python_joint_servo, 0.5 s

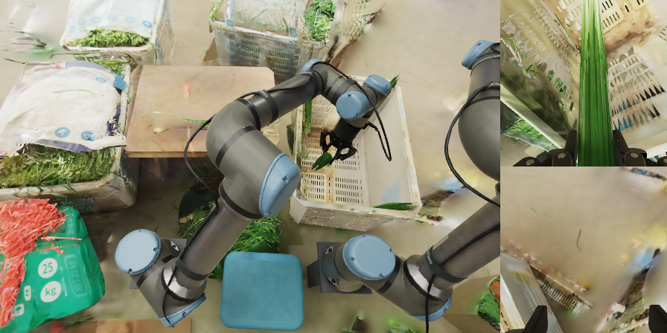R joints -123 -116 -78 -60 90 1, 547 -816 223, 24 -17 -95, -57 -82 0, 87. L joints -135 -135 -59 -99 88 -6, 368 -271 82, -29 24 -93, -63 -77 0, 34. Camera -131 26 956, 46 -1 -89, 2 -100 2
right.servo_j([-2.142, -2.023, -1.362, -1.051, 1.577, 0.025])
right.gripper.move(0.087)
left.servo_j([-2.361, -2.355, -1.035, -1.729, 1.544, -0.102])
left.gripper.move(0.034)

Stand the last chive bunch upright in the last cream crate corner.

right.gripper.move(0.088)
left.servo_j([-2.436, -2.660, -0.892, -1.902, 1.585, -0.001])
left.gripper.move(0.033)
